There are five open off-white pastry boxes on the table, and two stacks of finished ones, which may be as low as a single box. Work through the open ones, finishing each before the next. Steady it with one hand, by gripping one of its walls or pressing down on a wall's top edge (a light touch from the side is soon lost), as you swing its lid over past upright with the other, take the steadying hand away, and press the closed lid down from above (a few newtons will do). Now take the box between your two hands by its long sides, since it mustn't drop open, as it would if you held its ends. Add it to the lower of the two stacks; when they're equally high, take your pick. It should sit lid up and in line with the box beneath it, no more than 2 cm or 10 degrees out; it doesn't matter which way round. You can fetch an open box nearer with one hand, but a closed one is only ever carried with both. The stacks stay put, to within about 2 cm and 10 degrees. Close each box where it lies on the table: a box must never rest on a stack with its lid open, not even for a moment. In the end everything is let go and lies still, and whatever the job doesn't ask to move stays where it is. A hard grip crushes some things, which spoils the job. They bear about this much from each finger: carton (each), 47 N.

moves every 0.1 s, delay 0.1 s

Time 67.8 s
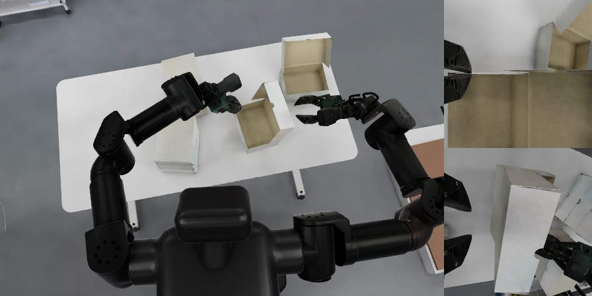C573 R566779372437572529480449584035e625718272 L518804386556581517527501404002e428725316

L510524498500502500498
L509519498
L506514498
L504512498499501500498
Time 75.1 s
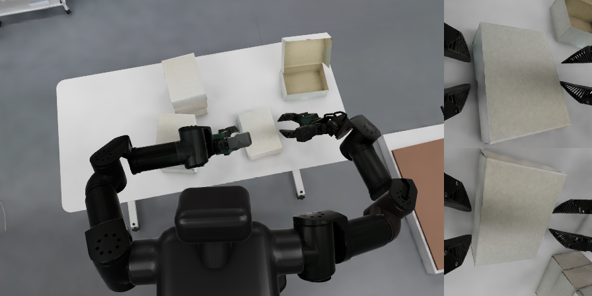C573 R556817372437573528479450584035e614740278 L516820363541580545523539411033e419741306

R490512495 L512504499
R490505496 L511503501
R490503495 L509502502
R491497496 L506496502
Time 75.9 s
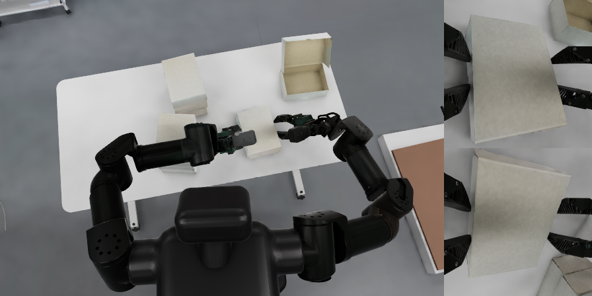C573 R551816372439574527479452585035e613740278 L517817364539581544522538410033e422739308

R475465511501498502500 L490463516502500498500
R481479505501498502500 L496478509
R487491500501498502500 L502489504
R491498495 L506496500
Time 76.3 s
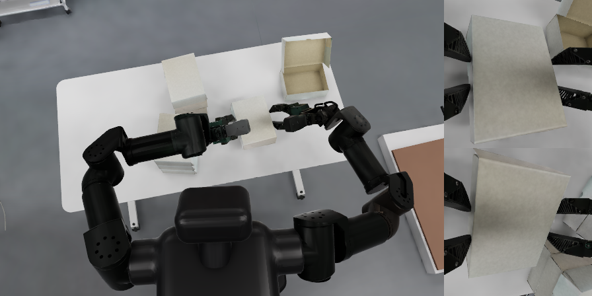C573 R546806377438573528479450584035e613739280 L512807369539580545523539411033e417733310

R492499495 L507496500
R492499495 L507496500
R492499495 L507496500
R492499495 L507496500
R492499495 L507496500
R480483504 L495481508
R468468512 L483465516
R460456519501498502500 L475455524
R460456519501497502500 L475455524
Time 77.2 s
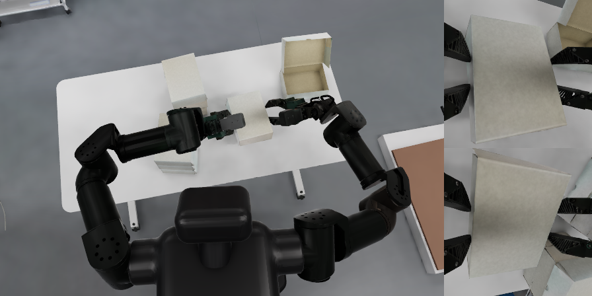C573 R541799381439574527479452585035e611739284 L507800372539581544523538410033e413728310

R460457518501497502500 L476456523
R461458518 L476456523
R462458518 L477456523502500498500
R462457518 L477456523502500498500
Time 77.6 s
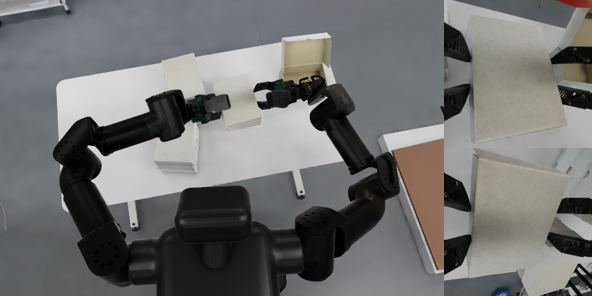C573 R529784390438574527479452585035e604739294 L495784381539581544523538410033e405717310

R462467515 L476465521502501498500
R461477513502498501500 L476474519
R466486508 L481483513
R464491507 L479488512e489498492
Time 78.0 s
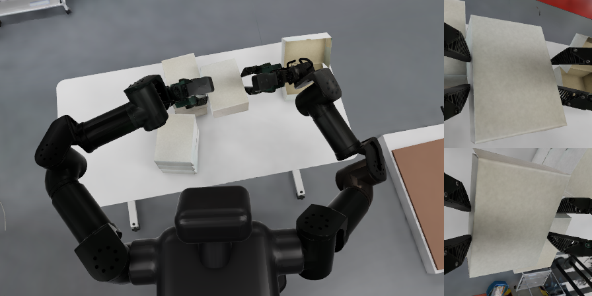C573 R518773397438573528479450584035e597738303 L485774389539580545524538411033e399710308

R460496508 L475493513e487501490
R459498507 L474496512
R460498507 L475497512
R458497507 L473496513
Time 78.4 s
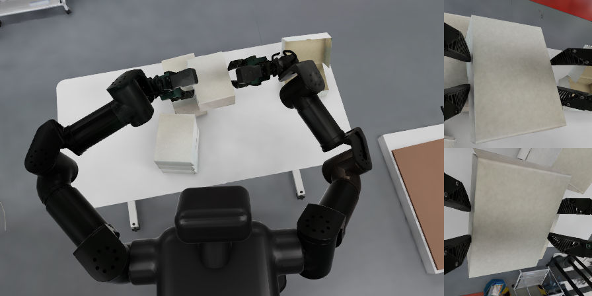C573 R505771404438573528479450584035e586738310 L471771395539580545524538411033e393709304

R459497507 L474496512
R459497507500497500500 L474496512
R458497507 L473496512501501498500
R459496506 L474496512
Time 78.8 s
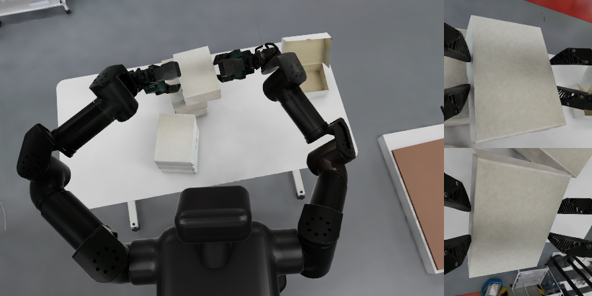C573 R492770409438574528479450584035e575735317 L458771400540580545524538411033e389708301

R464501505 L478500511
R469504503 L484504509
R473506501 L488505506
R477504499 L492504505
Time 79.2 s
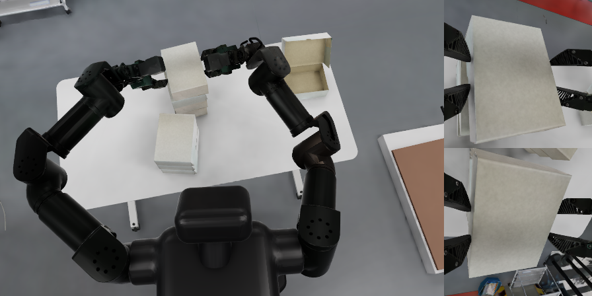C573 R483771414438574528479450584035e565733321 L449771405540579546525539411034e388708299

R484501497 L499501503
R489504496 L504504501
R491507495 L506506500
R491509495 L506507500
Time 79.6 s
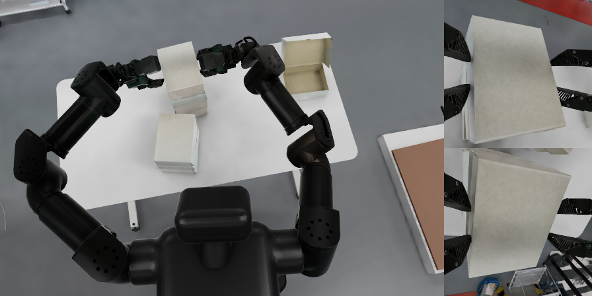C573 R479773415438573528478450584035e561732322 L445773406540579546525539411034e387709298

R491508495 L506507500
R491508495e499497501 L507507501
R492508495e500496502 L507507500
R494506495 L509504500
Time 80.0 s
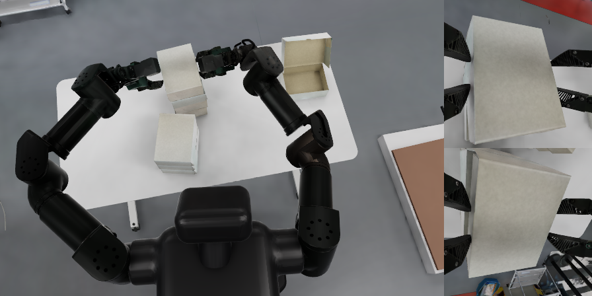C573 R478776415438573528478450584035e560732322 L444777407540580546525538411034e388710298

R494503495 L509501500
R494501495 L509500500
R493501494 L509499500
R493501494 L509499500
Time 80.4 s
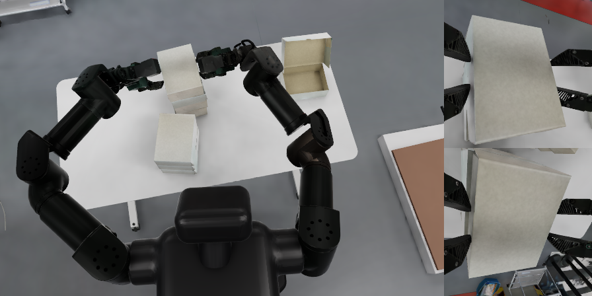C573 R478777416438573528478450584035e561731322 L444778407540579546525539411034e388711298

R493501494 L509499500
R493501494 L508499500
R493501494 L508499499
R493501494 L509499499
R498501497 L504500499
R502500499 L499500499
R506496501 L492496497
R511491503 L487492497
R524488505499506501500 L490481492
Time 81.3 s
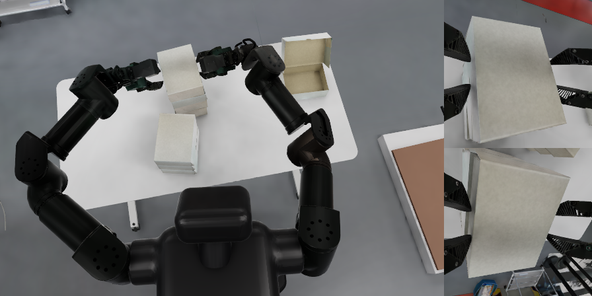C573 R479776415437573526477450584035e562731322 L443777406541579545524538411034e386710297

R533488504498511503500 L498472486
R523494500498508503500 L501477490
R522503498497510503500 L508483488502500501500
R528507497496515505500 L514485482
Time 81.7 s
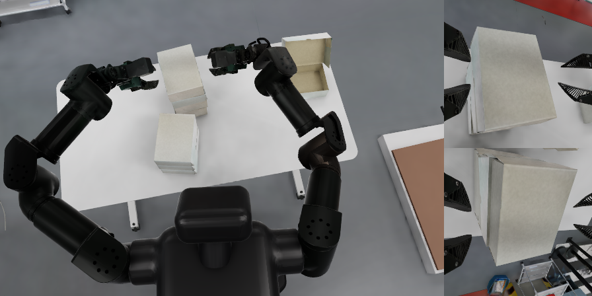C573 R489772417438572531487452586035e569732320 L441769403541579546524539411034e383707294

R535512497496518505500 L520481479
R535513495495518505500 L518480481502500501500
R533513494495517506500 L520486481
R534513495496518506500 L521491481
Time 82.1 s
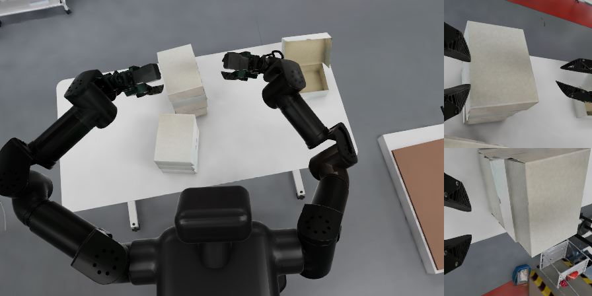C573 R503776415443570543515457589035e579740312 L448762394540579548524541412034e381704291

R534515495496518505500 L522501482501500500500
R533514494495517505500e515513482 L523508483502500501500
R534514495495517505500e513513482 L524515481
R535514496496517505500 L526517482501501500500e504514504
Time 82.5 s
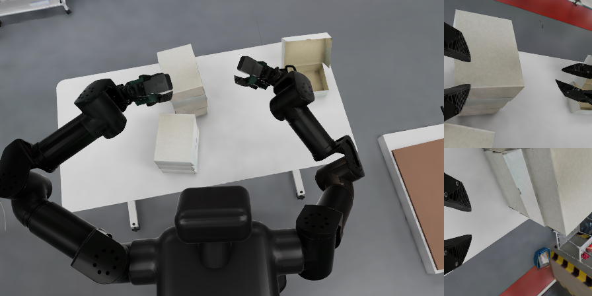C573 R516781413450568553541465584035e585746305 L456762387538578550525543413034e380705291

R533515494496518506500 L526518483e505516505
R534516495495518506500 L527519482500501500500
R532515495495517506500 L527518482
R533515495495518505500 L527518482501501501500
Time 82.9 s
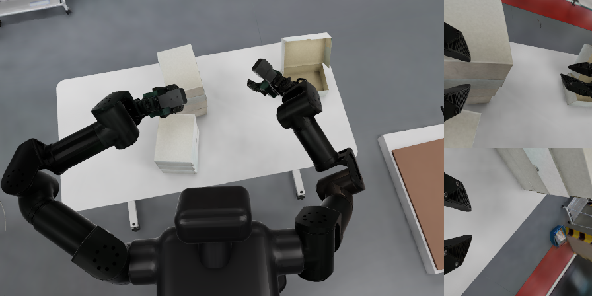C573 R530787412459568561564474572035e586753298 L466769380538577551524545414034e382710293

R531517494495518506500 L527518482
R530517495496518506500 L528519481
R531519495496518506500 L527518482500501500500
R530519495495518506500 L526518482501500501500
